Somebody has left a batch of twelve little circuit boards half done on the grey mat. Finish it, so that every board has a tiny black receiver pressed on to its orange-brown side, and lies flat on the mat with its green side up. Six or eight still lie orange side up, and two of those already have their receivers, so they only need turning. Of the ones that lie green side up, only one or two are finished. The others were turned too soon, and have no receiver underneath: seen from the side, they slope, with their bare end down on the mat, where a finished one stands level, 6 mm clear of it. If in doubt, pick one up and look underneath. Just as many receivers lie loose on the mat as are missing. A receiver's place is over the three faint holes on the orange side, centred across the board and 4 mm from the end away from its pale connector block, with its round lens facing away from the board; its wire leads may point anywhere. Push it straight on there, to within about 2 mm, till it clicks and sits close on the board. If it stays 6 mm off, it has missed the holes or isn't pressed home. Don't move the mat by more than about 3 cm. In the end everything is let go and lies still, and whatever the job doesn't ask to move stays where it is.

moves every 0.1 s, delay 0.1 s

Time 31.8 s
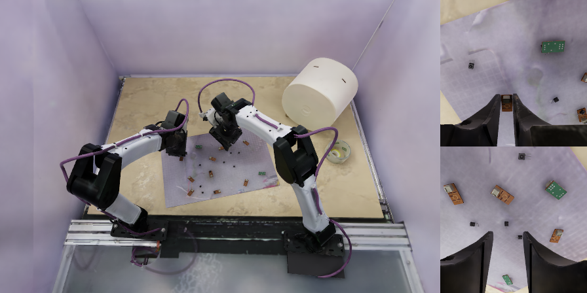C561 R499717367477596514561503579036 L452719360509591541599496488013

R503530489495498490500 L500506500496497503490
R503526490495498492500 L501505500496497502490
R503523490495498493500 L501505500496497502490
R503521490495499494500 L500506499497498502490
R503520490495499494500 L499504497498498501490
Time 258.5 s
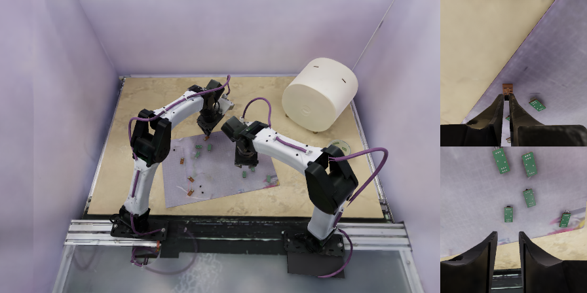C561 R515711343505596528600497492026 L480721385514598515571500430005

L500502499
L500503500
L500504501
L500504501
L501504501
L500504501
L500504501
L500504501
L500504501
L500504501
L500504501
L500504501
L501504501
L501504501
L501503501
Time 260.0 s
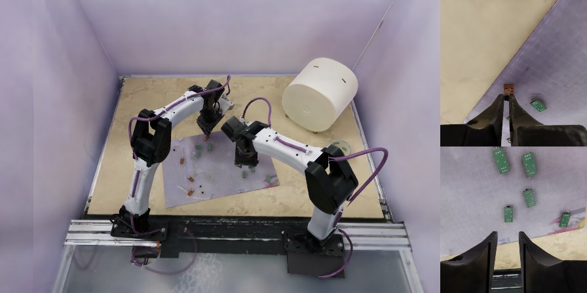C561 R515711343505596528600497492026 L479722386513598515571501430005

hold
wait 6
L500500499500500499496
L501500499
L502501499499500498496
L502501498
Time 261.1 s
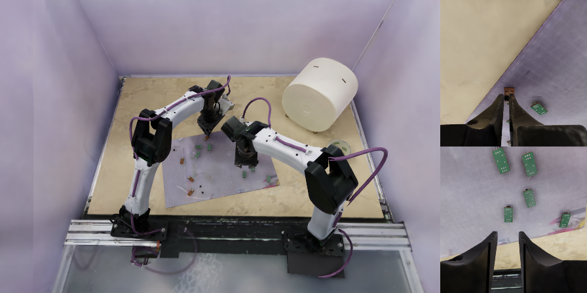C561 R515711343505596528600497492026 L480722386514598516571501430005

L502502498
L502502498
L502502497
L502502498
L502502498
L501502498
L501502498
L501501498
L500502499
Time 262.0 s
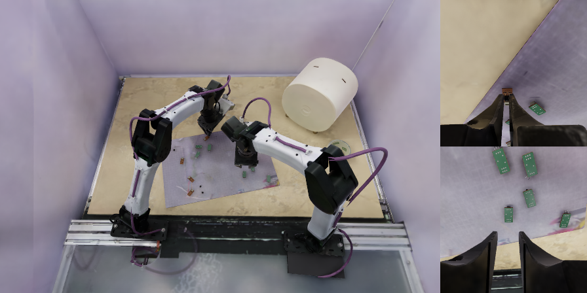C561 R515711343505596528600497492026 L480722386515598515571499430005

hold
hold
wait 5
L499501499
L498503499500500501496
L498505498499500501496
